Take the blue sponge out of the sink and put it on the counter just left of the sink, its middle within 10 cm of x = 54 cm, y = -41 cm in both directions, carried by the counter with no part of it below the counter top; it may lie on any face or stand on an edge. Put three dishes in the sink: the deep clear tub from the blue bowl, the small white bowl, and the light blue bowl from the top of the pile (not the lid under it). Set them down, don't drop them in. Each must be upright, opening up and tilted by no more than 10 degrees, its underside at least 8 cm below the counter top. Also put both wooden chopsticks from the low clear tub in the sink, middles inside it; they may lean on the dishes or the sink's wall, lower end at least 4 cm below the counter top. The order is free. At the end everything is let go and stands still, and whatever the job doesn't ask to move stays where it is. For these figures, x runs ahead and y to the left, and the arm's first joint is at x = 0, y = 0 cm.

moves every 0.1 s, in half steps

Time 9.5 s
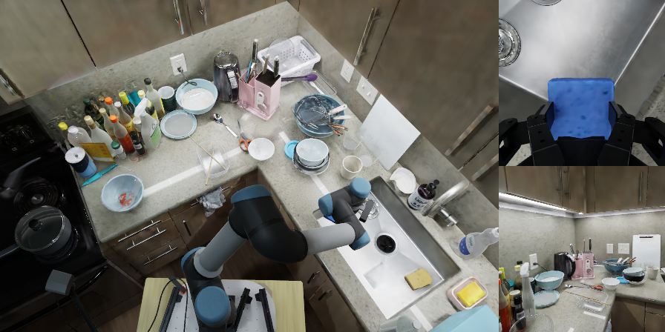C559 R601855394502600499447500415060

R385456580500510500490
R382486589500508500490
R390518593
R398526590
R417528576
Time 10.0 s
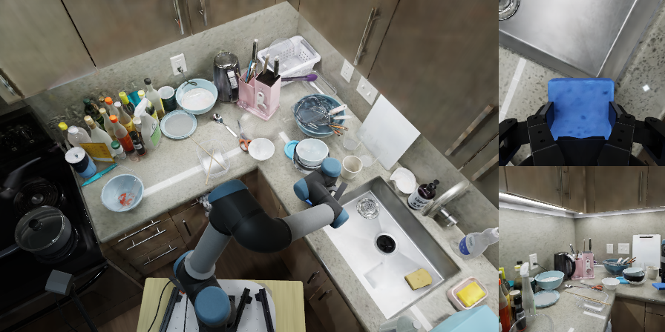C559 R577853414502600499443500418060

R427526563500502500490
R453526538
R468530524
R488532507
R492532503
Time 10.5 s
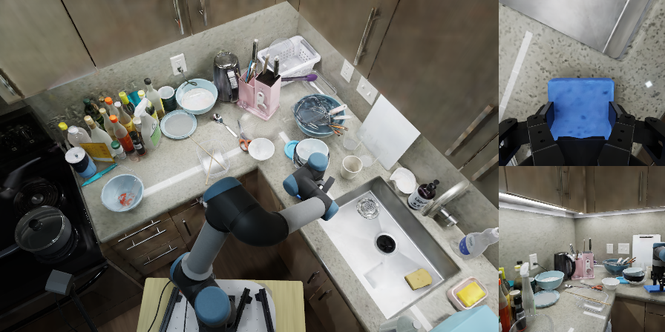C559 R568857421503600499442501418060

R499522498
R499516498
R499508498498500501525
R499508498498500501525
R499508498498500501525
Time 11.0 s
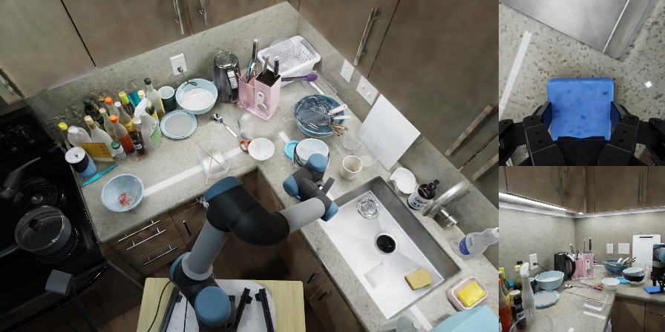C559 R568859421502600499442500418071

R499508498498500501519
R500506500498500501508
hold
hold
hold
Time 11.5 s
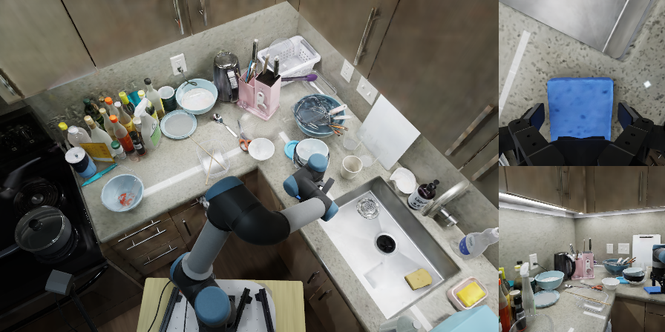C559 R568860421502600498442499418085

hold
R498484501
R498466501
R500428503503488498500
R502402506506478495500
R510374527512456493460
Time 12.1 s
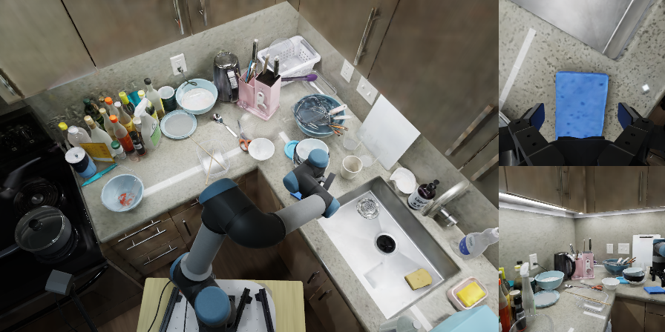C559 R568848422503600500450501413084

R519362548517442492460
R523358568517434492460
R524362572518436494463
R524386575516442495477
R524404572516446498489
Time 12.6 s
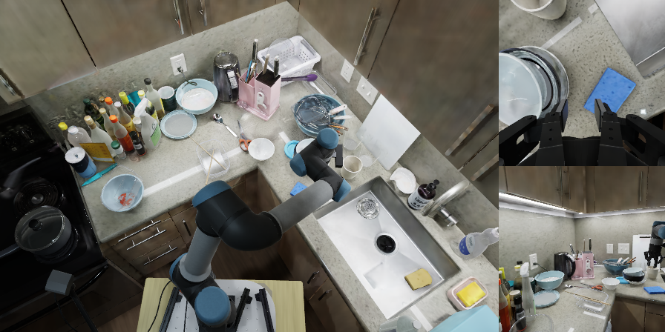C559 R573820436504599514495515401032

R525456579514452499500
R529492588513452500500
R523538580510462500500
R517552562507472500500
R505554534504488502500
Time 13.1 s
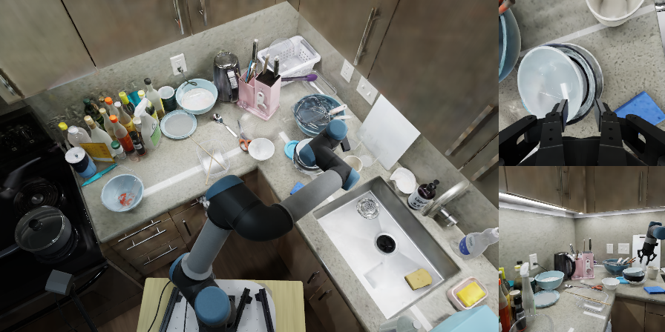C559 R578823452498597522524522405032

R503540520
R500518507
R501506504
hold
hold
R504514502501498502500
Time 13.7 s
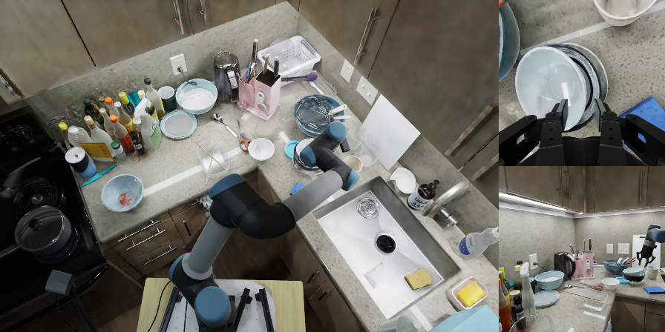C559 R578826454497597523525523406032

R507528502504496505500
R508540504503494508500
R507542502503496508500
R504540505
R501536504
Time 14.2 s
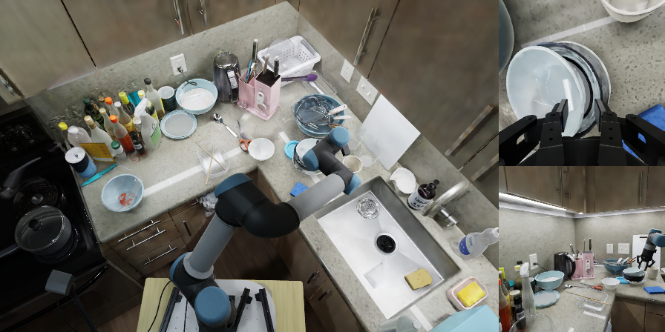C559 R579834455493597525527526407032

R499530506
R499530506
R500518503500500500468
R498508501500500500468
R499500498500500500469
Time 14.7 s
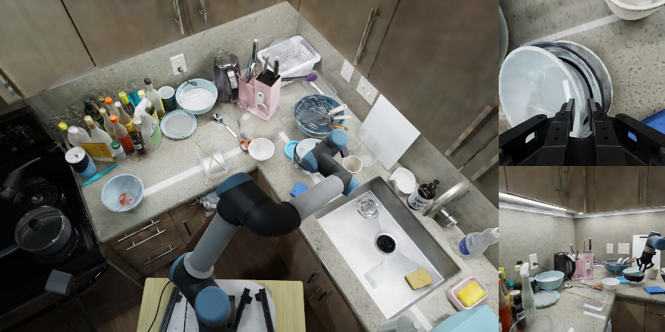C559 R579838456493597525527526407011

R500500500500500500484
R499484496
R498468491500500500495
R498442487500500500495
R498424484
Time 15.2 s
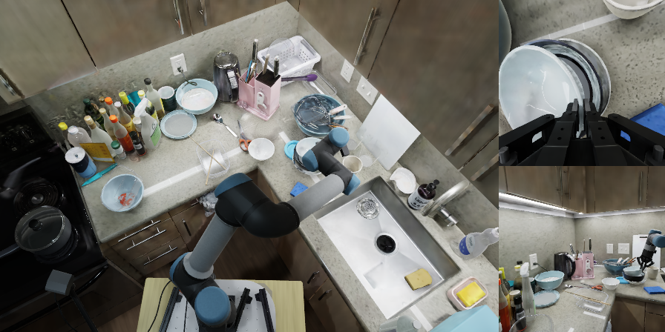C559 R578833455492597524526525407005

R499424486
R500434487
R502460493
R504476495
R503488498
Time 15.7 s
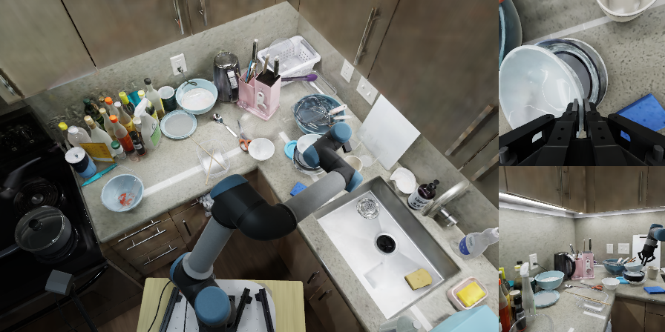C559 R578825453492597524526525407005

R503488498
R503490498
R503490498
R502492499
R500496500
hold
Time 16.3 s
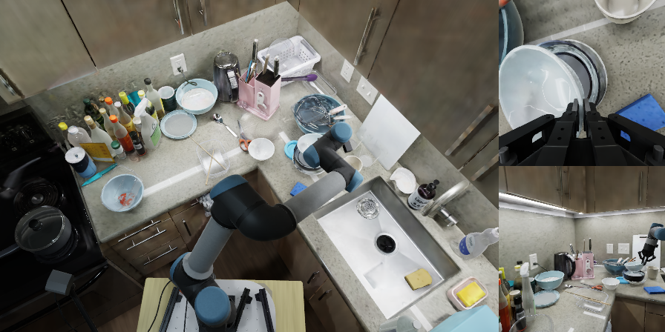C559 R578824453493597525527526407005

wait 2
R504484495
R506470491
R520460460
R531460431
R549474393
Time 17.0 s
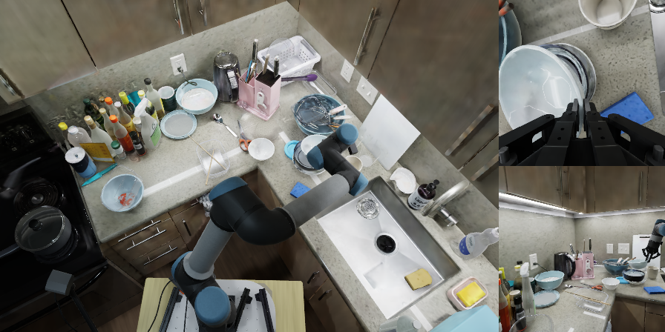C559 R582817444493597525527526407005

R557488377
R562526366
R561550369
R559570373
R560570374500498500495
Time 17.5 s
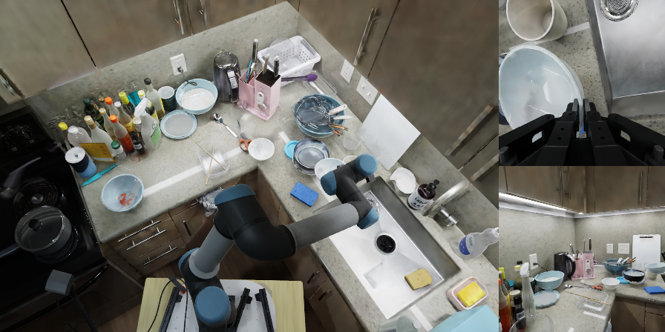C559 R596825415493597525527526407005

R559572375
R560574374
R560576377503498500496
R558582378
R548604394504494502496
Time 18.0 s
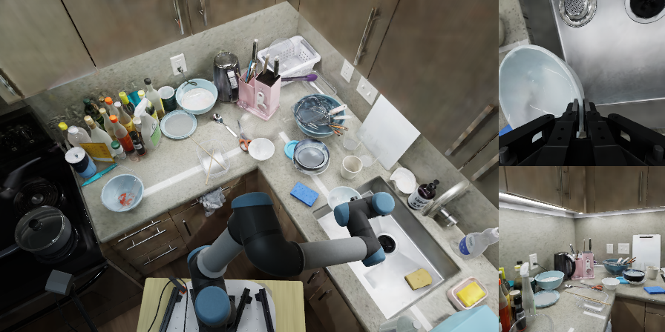C559 R609840388493596526528527408005

R540622407505490504496
R521646444511484504496
R509656468515480506496
R492658499516478508496
R488652507514478509496
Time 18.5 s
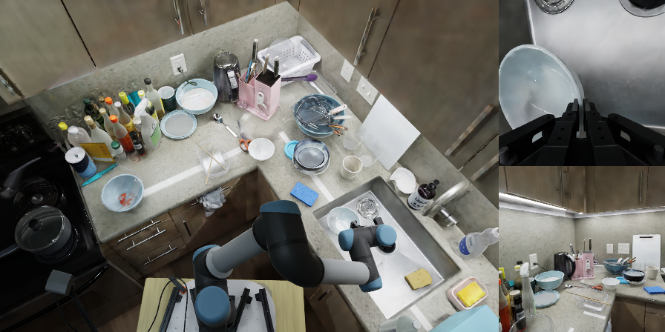C559 R613871378486593534539536415005

R484626515512482509496
R486608511510486507496
R490572507506492505496
R495556504504494502496
R498538501
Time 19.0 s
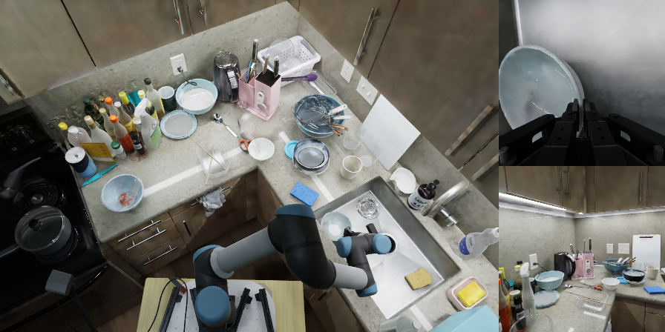C559 R611889380480590538545543422005

R498534501
R498522501
R498514501
R498508501498500501532
R498508501498500501532
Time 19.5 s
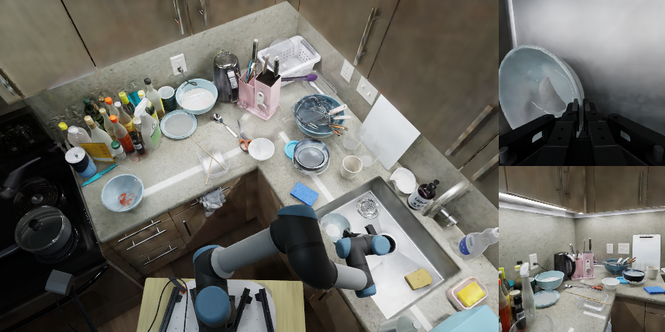C559 R611892380480590537545543422010

R499506498500500500532
R497504500501500502520
R497502500500500500508
hold
hold
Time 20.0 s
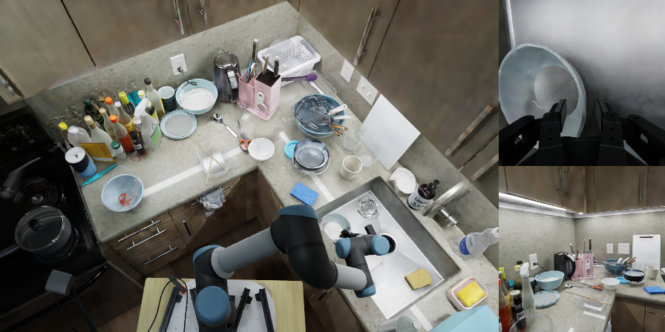C559 R611892380480590537545543422036

hold
hold
R504484495
R506470488
R501434484501502502500
R494408482500504500500
